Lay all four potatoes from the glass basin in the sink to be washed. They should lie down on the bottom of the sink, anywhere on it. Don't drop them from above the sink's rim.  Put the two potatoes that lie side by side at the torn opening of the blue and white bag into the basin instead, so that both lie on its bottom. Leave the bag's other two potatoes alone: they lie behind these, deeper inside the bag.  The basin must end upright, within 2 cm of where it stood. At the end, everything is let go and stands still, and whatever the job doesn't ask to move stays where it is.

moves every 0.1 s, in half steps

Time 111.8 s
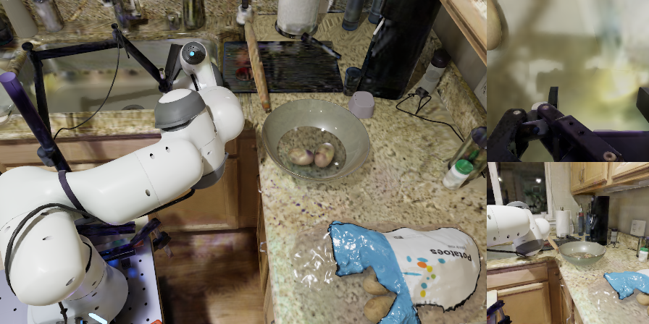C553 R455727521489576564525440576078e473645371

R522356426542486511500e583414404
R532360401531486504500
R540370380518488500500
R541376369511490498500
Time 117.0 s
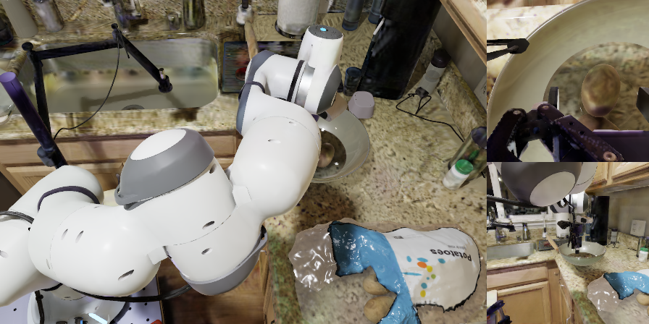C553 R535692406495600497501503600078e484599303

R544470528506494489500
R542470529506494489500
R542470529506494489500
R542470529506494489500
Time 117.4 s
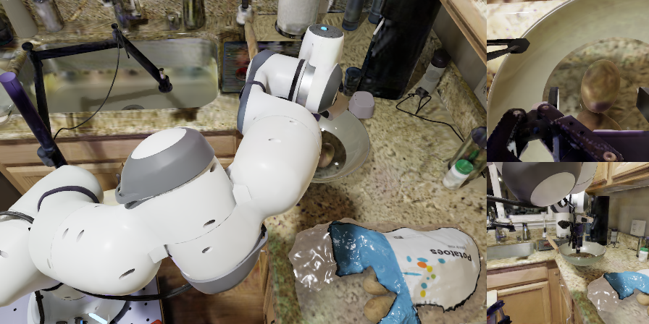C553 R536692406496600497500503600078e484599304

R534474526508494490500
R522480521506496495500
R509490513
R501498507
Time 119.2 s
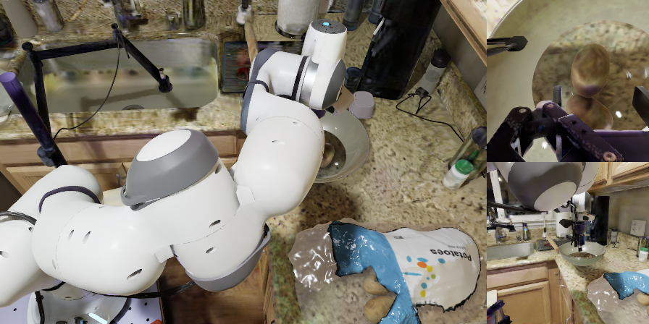C553 R540692409500600500499500600072e486601305

R492574515500512500500
R494568514500510500500
R497556511501508499500
R500548508500506497500
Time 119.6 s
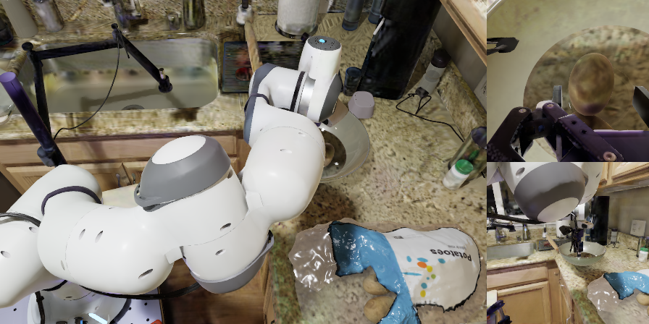C553 R539701410499600500501500600072e488605306

R501542507500506497500
R503536506
R501532507
R500528506
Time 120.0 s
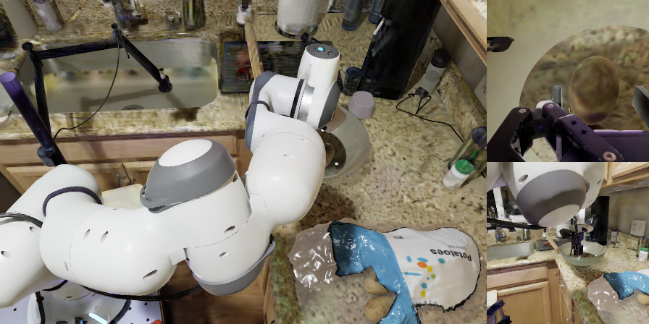C553 R539705410499600501502499600072e489607306

R500528506
R500528506
R501526504
R501520504
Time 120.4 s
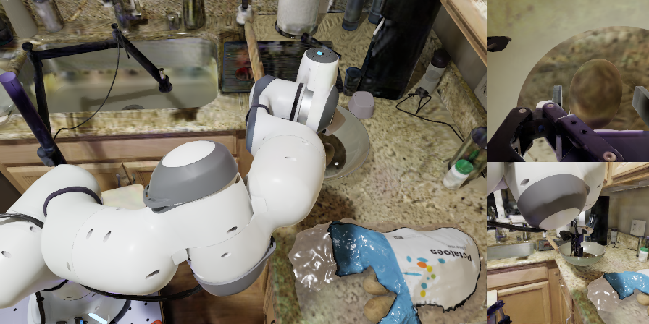C553 R539708410499600501502499600072e489608306

R501514504
R501510507
R503510506
R501508504
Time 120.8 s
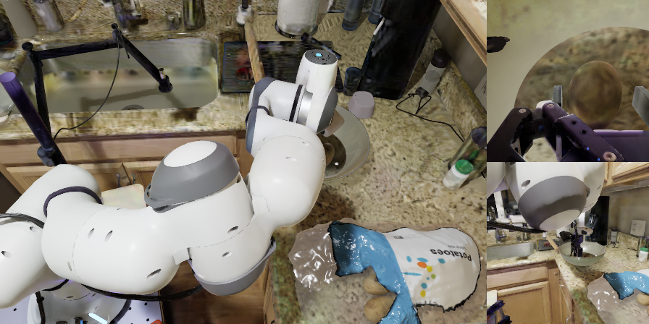C553 R539709411499600501503499600072e489608307

R501506501
hold
R506496497
R504494496
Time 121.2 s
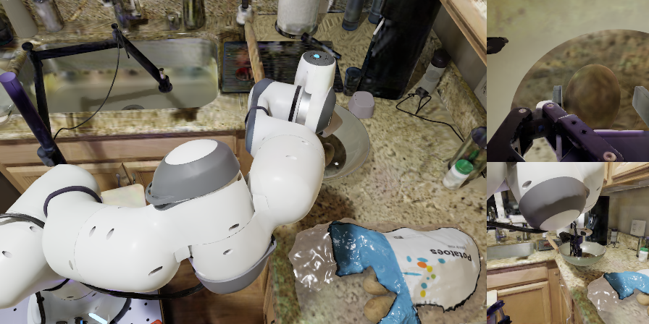C553 R539710411499600501504499600072e489608307

R504494496
R504496496
R503496497
hold
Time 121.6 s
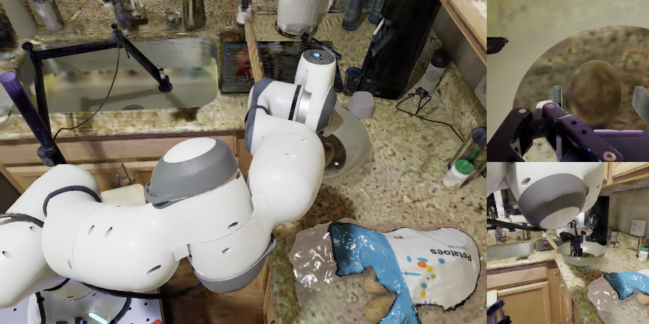C553 R539709411500600500504500600072e489608307

hold
hold
hold
R497502500499500501460
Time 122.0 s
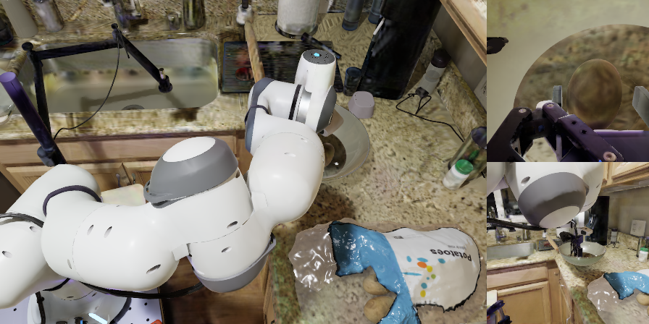C553 R539709411500600500504500600070e489608307

R499502501499500501460
R499500501501500501460
R499500501501500501460
R500498500501500501460
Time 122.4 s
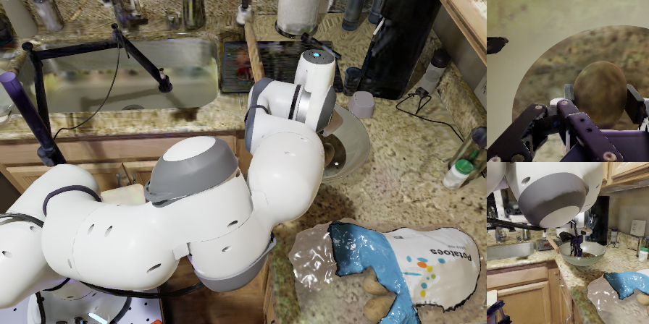C553 R539709411500600500504500600052e489608308

R500498500501500501460
R500498500501500501460
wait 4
R497464503
R496430504505500503490
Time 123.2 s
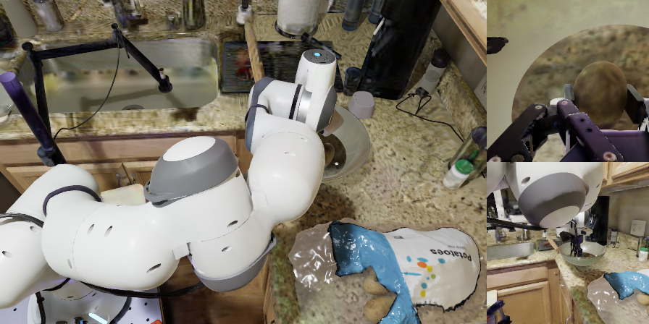C553 R539708412500600501505499600052e489607307

R482390519511500503490
R469364525515500505490
R444364539519502507490
R424376550524502508490
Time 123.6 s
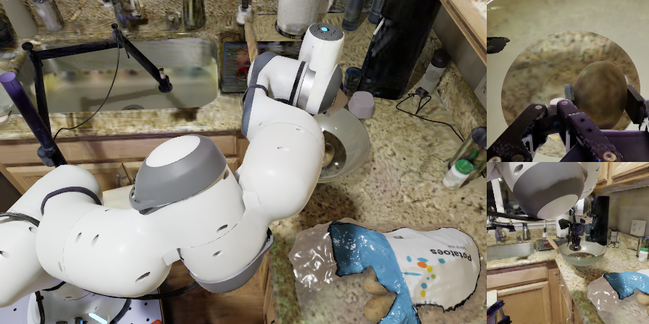C553 R536689419497599513507488599052e487603305

R417410551521502508490
R418438552521504508490
R424456553521504508490
R443472535517504507490
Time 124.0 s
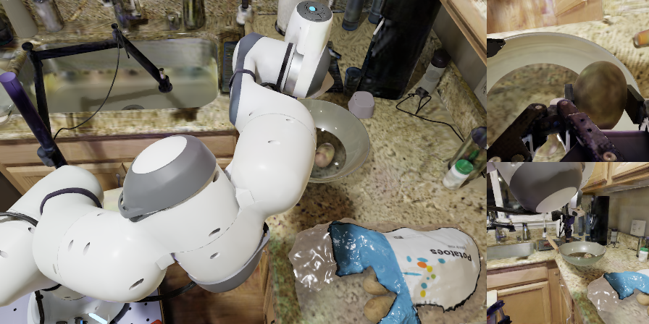C553 R526679429494597522508478597052e485601303

R443478538517504507490e504518478
R439482546521506508490
R429482559525506510490
R442486546521504508490
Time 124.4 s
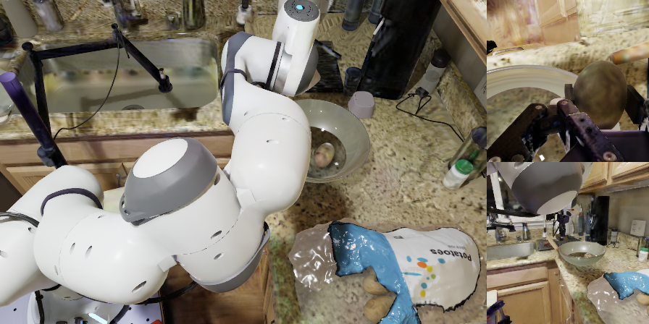C553 R518677436491595530510471595052e486601303

R442494549521504508490
R440498556522504507490
R433504569525504507490
R445504555520504504490
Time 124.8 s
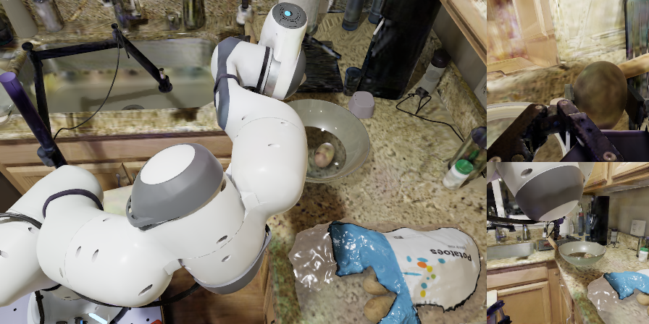C553 R509677444488591539512463592052e487604303

R446512557520504504490
R446518559520506504490
R440522568521506503490
R450518553518504502490
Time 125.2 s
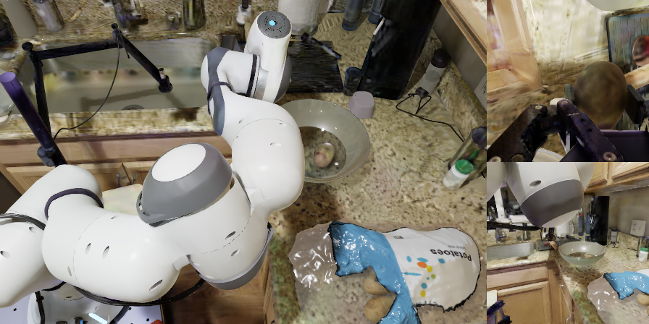C553 R501680452487588546515456589052e489607306

R446518557518504502490e519546515
R446518559521504503490
R438522566522504504490
R448518552520504504490
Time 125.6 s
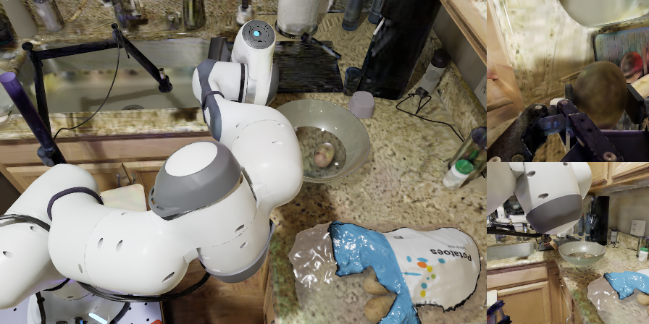C553 R494684459486584552516450585052e490611310

R445520555520504504490
R443518559522504504490
R437520567522504504490
R445516555520502504490
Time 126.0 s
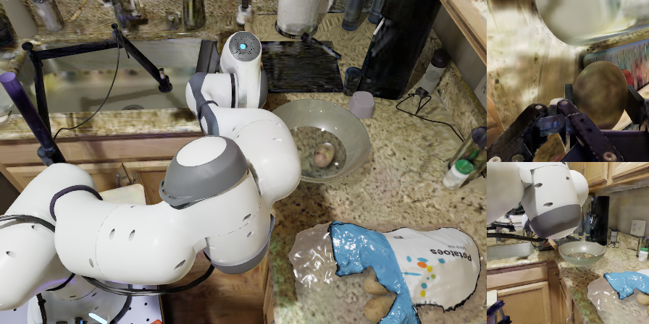C553 R486688467486579559518443580052e492615315

R442518558520502504490
R444518564522502504490
R442522571524502506490
R454518560519500507490
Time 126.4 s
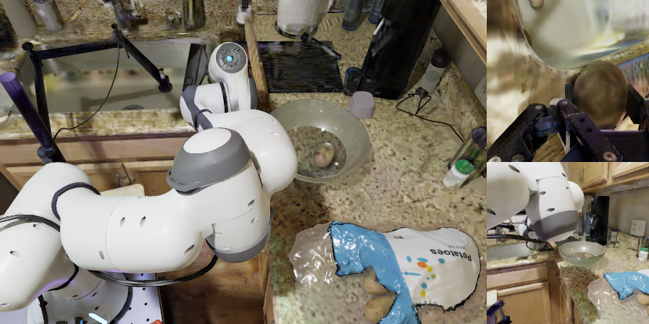C553 R478693474484574565519437576052e493618322

R450518564518500505490
R445518568518500505490
R437522573521500505490
R447518561517498507490e502558550
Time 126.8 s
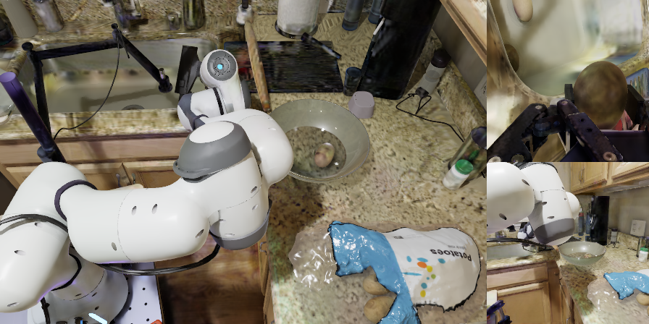C553 R470696482483570570519433572052e493623329

R443518562514498506490
R441516566512498505490
R432518571512498505490
R444514561511500503490
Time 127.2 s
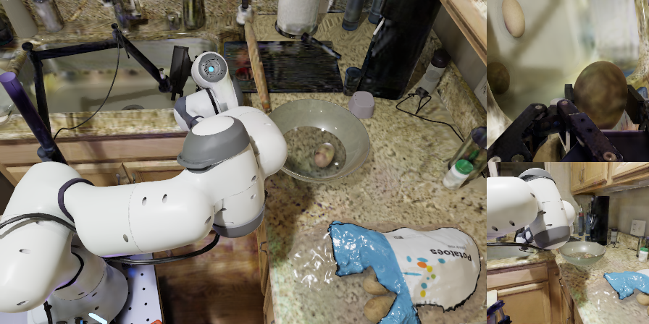C553 R462700489480567572518431570052e492628337

R441514563510500505490
R438512566508500503490
R437512567508500503490
R446512559507500505490
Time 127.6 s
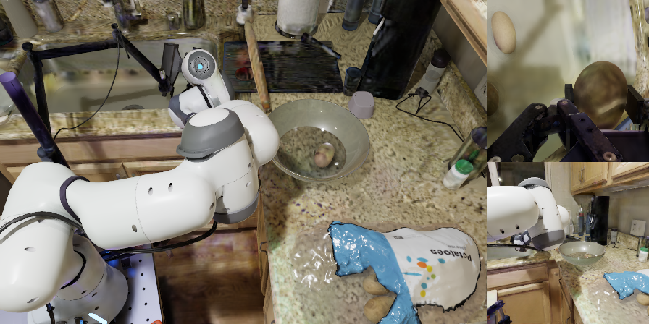C553 R453702497479565573518429569052e489632346

R450512555505500506490e477522558
R459510547505502506490e478518550
R464508541505502506490
R467506535505502506490
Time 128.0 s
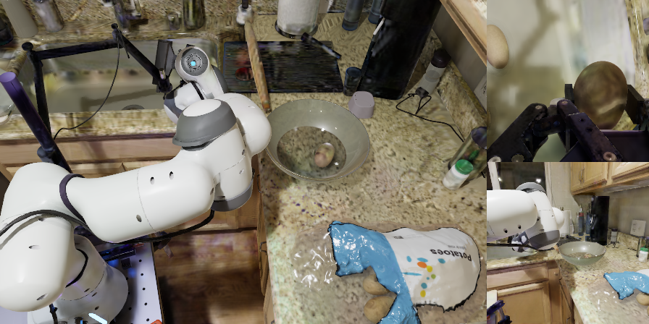C553 R448703504478564573518429568052e486633353

R470504530505500506490
R473506524505500506490e486508529
R475508523504500504490e486506526
R475508520504502504490
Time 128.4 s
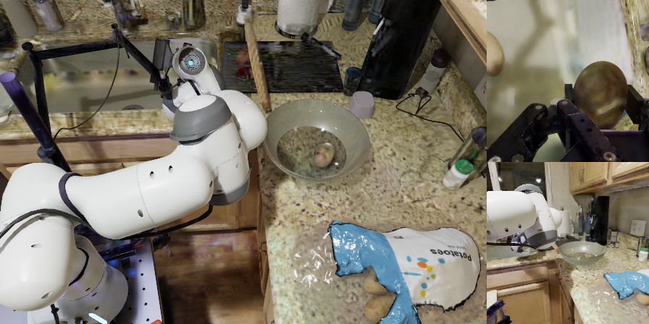C553 R445704507477563574518428567052e485634356

R475506520
R476502519
R479502513
R484504509
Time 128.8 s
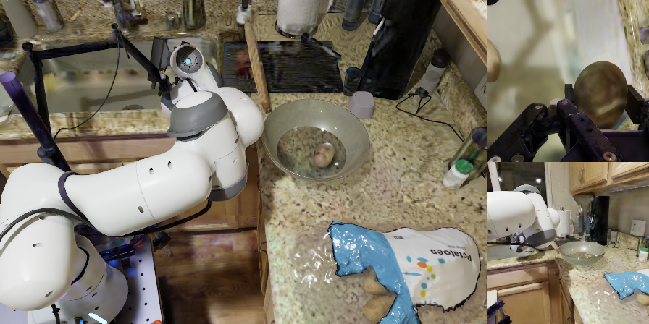C553 R443704509477563574519428567052e483634358

R488504505
R490504504
R491504502
R489504502
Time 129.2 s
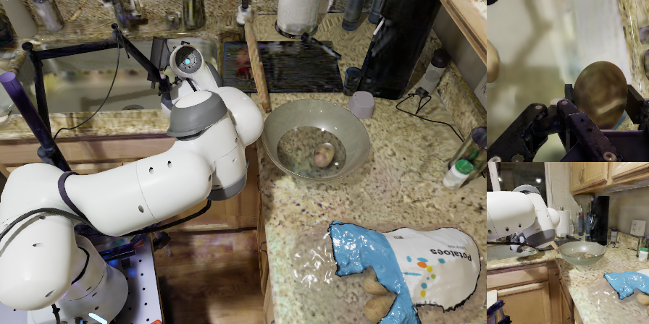C553 R443704509477563574520428567052e483634359

R489504502
R491504502
R496502504
hold
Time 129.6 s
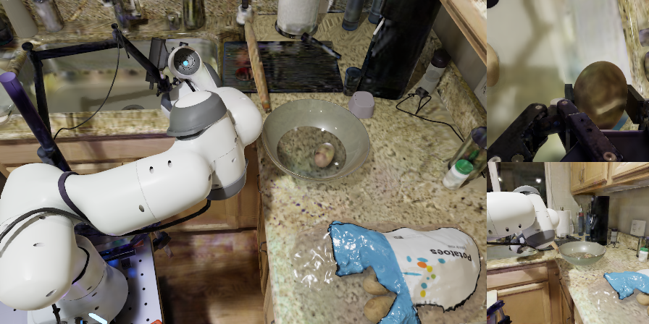C553 R442704509477562575520428566052e483635359

hold
hold
R505508506497502500490e498506504
R519530521490508501490e489514518
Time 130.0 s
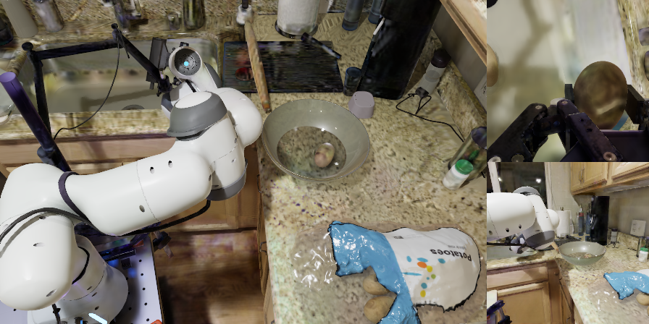C553 R442704509477562575521428566052e483635359

R536566537477518502490e475528538
R552610552462530502490e456542561
R556648557449538506490e436556582
R551676548439542507490e416566595
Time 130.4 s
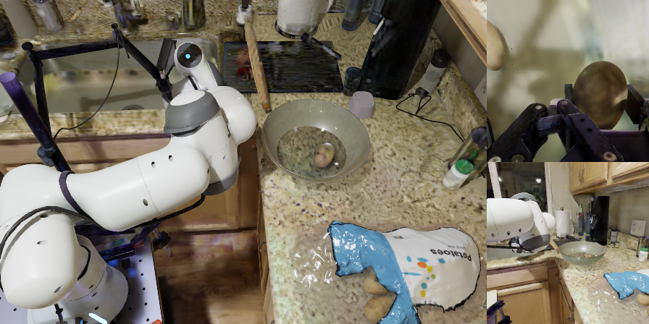C553 R451720515487574565531440574052e477641367

R538694528431544510490e398574599
R520698501427544512490e386578597
R504690475428542513490e379580587
R487672453431538513490e381576574
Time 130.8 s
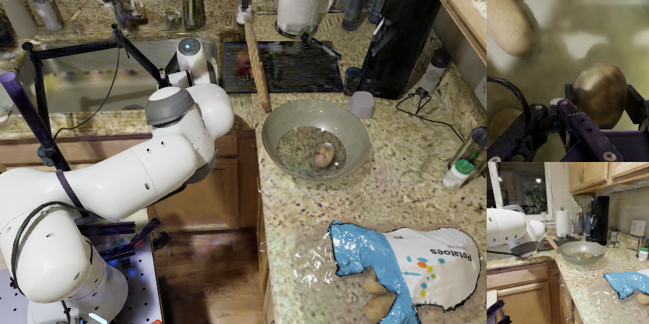C553 R454747516495592538550469581052e463650379

R478646439440532514490e389568559
R475614439450526513490e406554545
R479576449463518512490e430538530
R486542464475510509490e457522518
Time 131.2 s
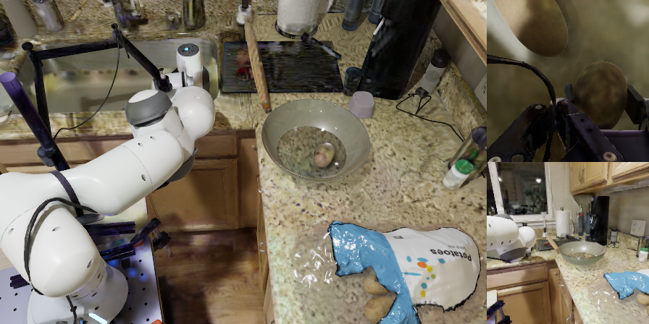C553 R451764509495598518562488578052e451658386

R491520475483504508490
R491510478487502506490
R490506480488500508490
R486506478490498509490
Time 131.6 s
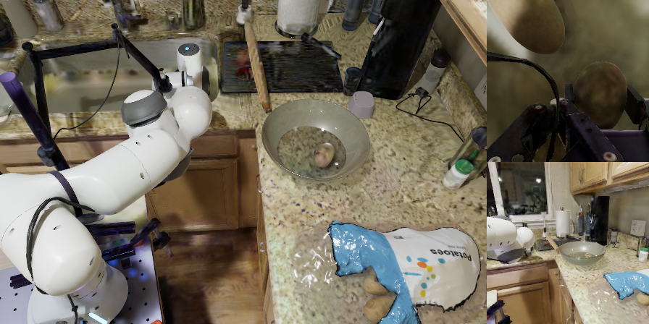C553 R452765509496599516564490577052e448659387

R481508476490498509490
R484506482491496508490
R488504489494496505490
R493500495
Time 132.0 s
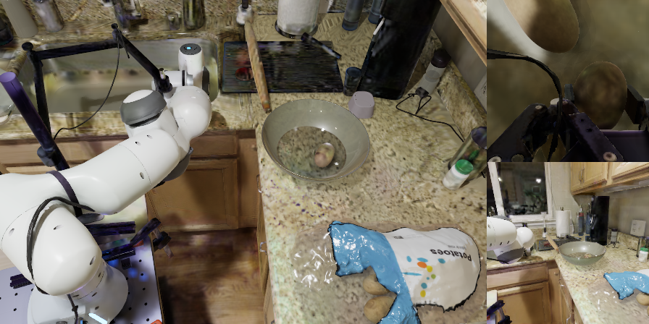C553 R451766507493599512563495577052e448659387

hold
hold
hold
hold
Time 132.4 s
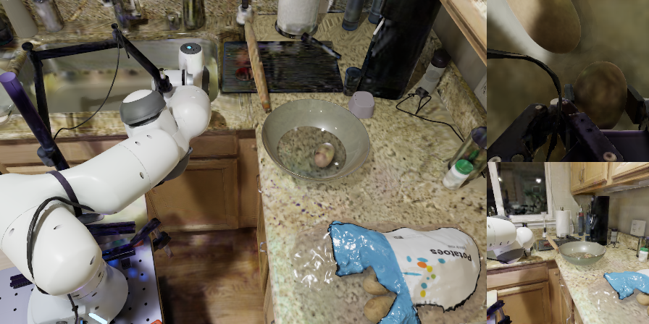C553 R450765507492599511563496578052e448659387

R498476518514500506523
R494450538526500511523
R493418555539500516523
R493398558546500518516e586448464
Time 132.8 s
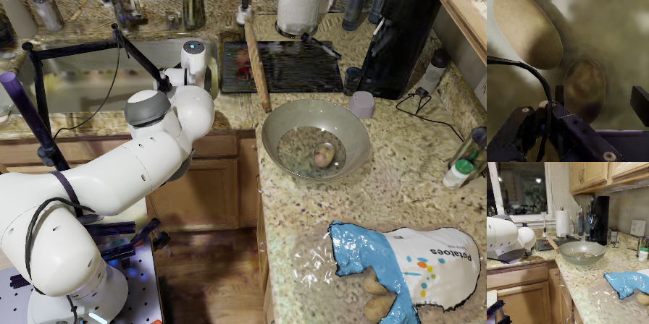C553 R450759514487596524564490576072e451658386

R494386551550498517506e593438457
R491380538552498516500
R492384521550496511500
R491388511549496510500
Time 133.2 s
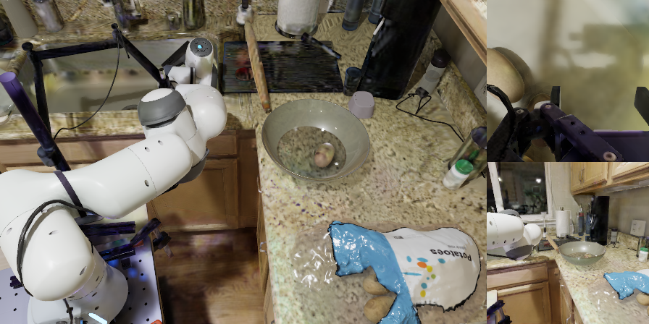C553 R450741525480584550566474570075e460653381

R492392500549494507500
R492390494551490503500e568448453
R495388480551486497500e566444451
R500388467549484491500
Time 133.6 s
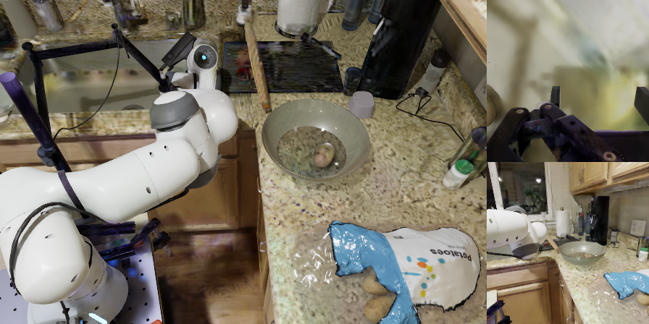C553 R451724529476566571565456562075e468650375

R518392433540480485500
R534394403534476481500
R539418382521476476500
R535436372511476477500
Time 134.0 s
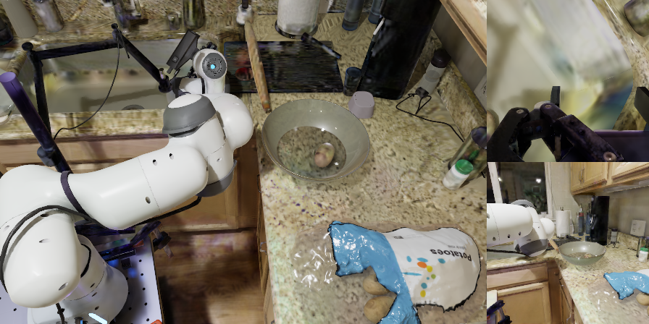C553 R459709522476555580555440558075e477644366

R524450371504478478500
R501464397502482485500e551430419
R497470398498482483500
R498474397497482481500
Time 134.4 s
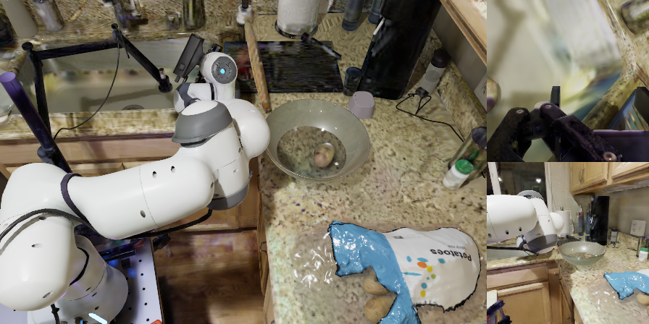C553 R465704510475556579545434560075e485637355

R506472387497480479500
R505478401495484483500
R508476396495484483500
R509474393495484480500
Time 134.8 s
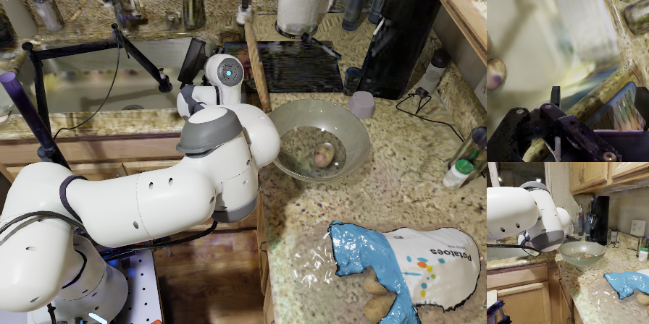C553 R469700501475557578535430563075e490632345

R510470386497484479500
R505476401495486483500
R510472400495486480500
R512468400496484477500
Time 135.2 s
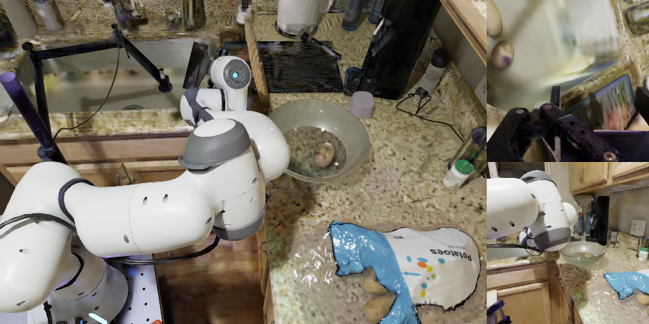C553 R474695490475559577525427564075e492628334

R518462398496484474500
R510470413497488479500
R519470413494486478500
R524472414491484475500
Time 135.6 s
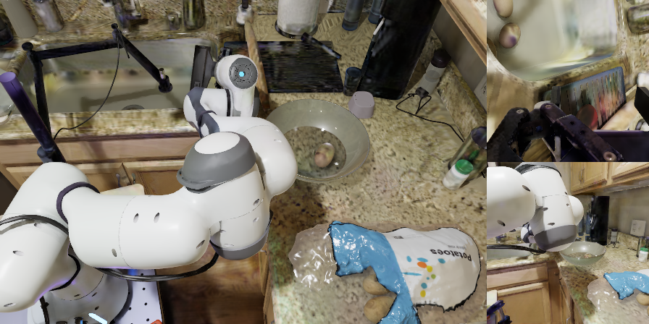C553 R480689481478561576513425565075e494624324

R534466413490484471500
R522474426491488478500
R528478424486486478500
R532482422481482476500
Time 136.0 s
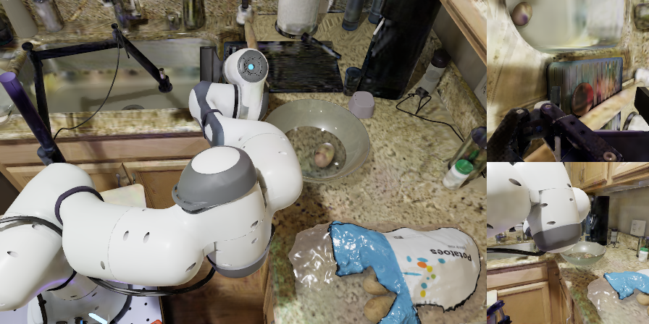C553 R487684474480566572500426568075e494622315

R539480424480480475500
R548480419477478475500
R554482417476476476500
R549486423477478478500
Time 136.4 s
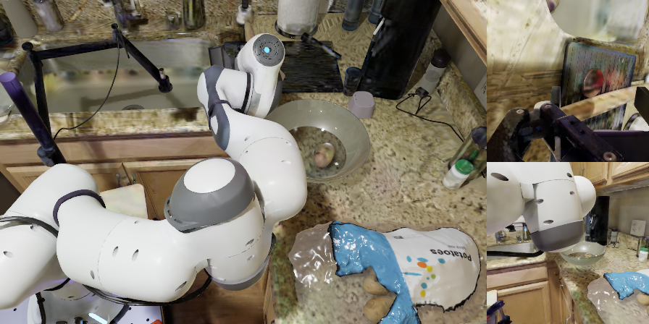C553 R496680465480575563484434573075e493619309

R555486426477476478500
R558488424476474479500
R553490431477476480500
R562490428477476480500
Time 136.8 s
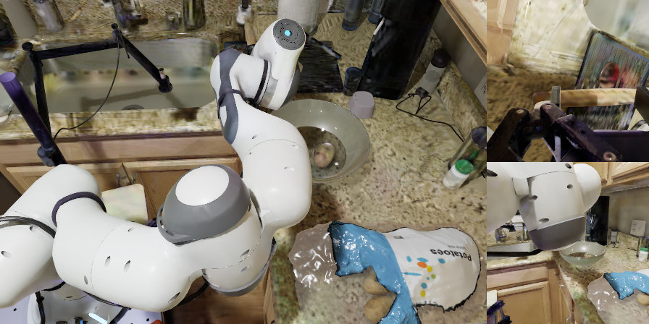C553 R504677456479582553468443576075e492616305

R566492427476476479500
R569496427476476479500
R575498428477476478500
R578502425477476478500
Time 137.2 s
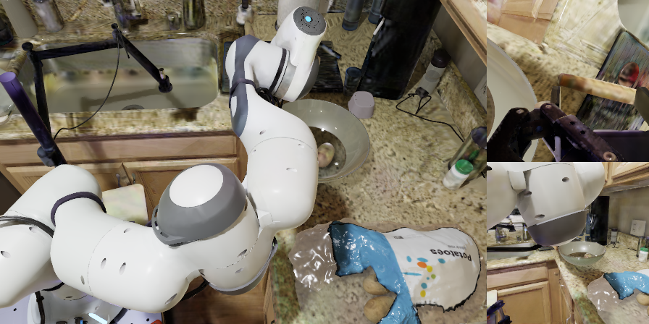C553 R514676447479588543453453575075e491614305

R580504425477476478500
R583508422476476479500
R583512422474476477500
R585514424474476477500
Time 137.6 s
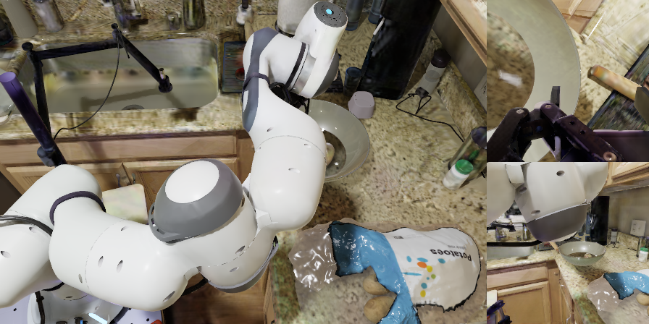C553 R525676437481593532440463571075e490613305

R585520427474476477500e493476517
R586528428473476476500e496478520
R589534431473476473500
R591542431473476473500
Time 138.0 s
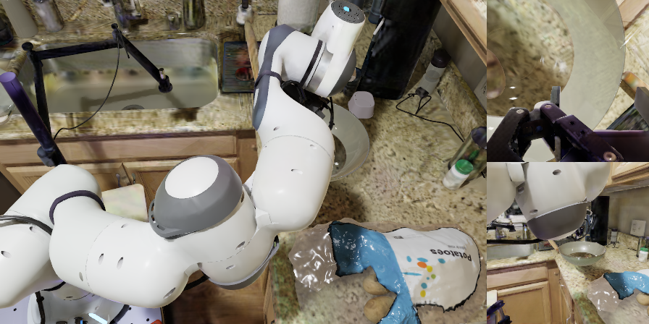C553 R534679428484596522428473564075e491612306

R593544430472476472500
R590540430473478473500
R575530443476484476500
R566524448477486478500
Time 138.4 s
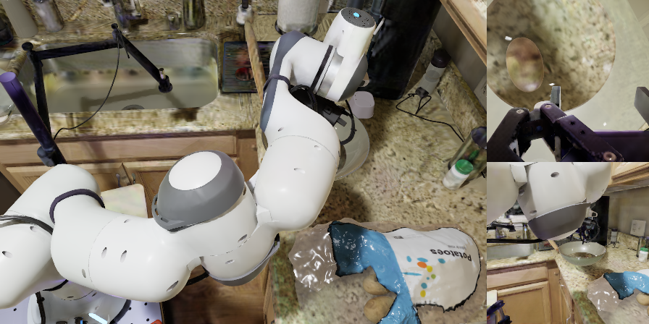C553 R543684421488598514420482557075e491613308

R562520452480488478500
R558520454480490478500
R555518456481492479500
R550516457481492482500
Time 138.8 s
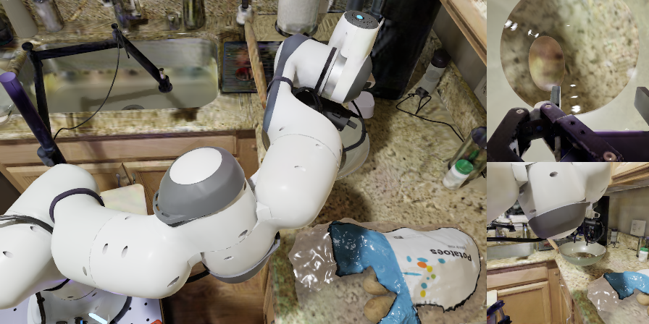C553 R548686418491599509416488552075e491613309

R546514461482494483500
R543512464484496482500
R542512465484496482500
R540512464484496482500
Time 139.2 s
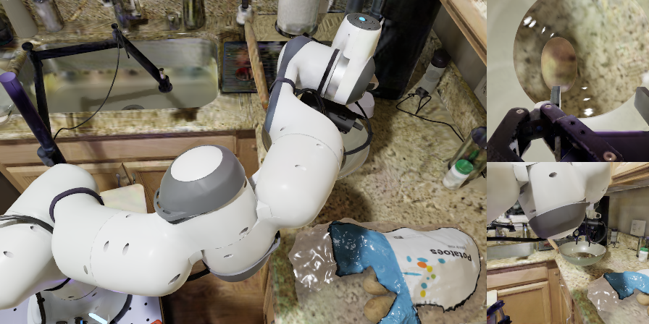C553 R551688415493600507414490549075e491613310

R539510465484496482500
R536508468485498484500
R531506472487500485500
R528504475488500487500
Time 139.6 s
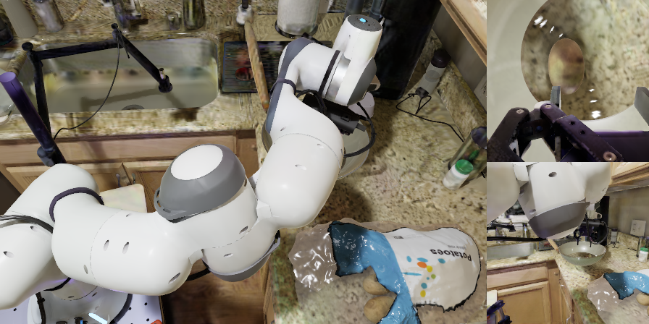C553 R552688414494600505413492548075e491613310

R527504476488500487500
R525504477488500487500
R525504477488502487500
R521502481489502488500
